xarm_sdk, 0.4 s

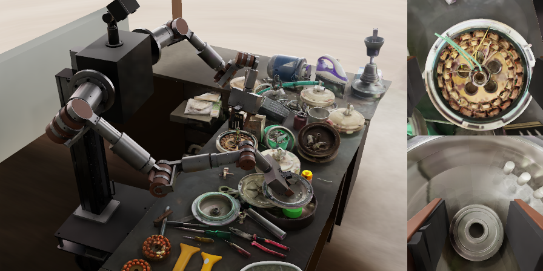R 718 -90 137, 56 31 -77, 43 -90 -5, 42. L 412 261 171, -12 -39 -91, -94 34 -2, 72. Camera 872 -1471 1313, -28 77 -56, 94 34 0
right.set_servo_cartesian([718.2, -90.1, 137.1, -176.3, -39.5, 22.9])
right.set_gripper_position(492)
left.set_servo_cartesian([411.5, 260.8, 171.3, -178.6, -24.1, -110.7])
left.set_gripper_position(850)

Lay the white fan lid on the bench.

right.set_servo_cartesian([718.5, -89.9, 159.8, -176.4, -41.1, 22.9])
right.set_gripper_position(288)
left.set_servo_cartesian([411.5, 260.7, 171.1, -178.7, -24.1, -110.6])
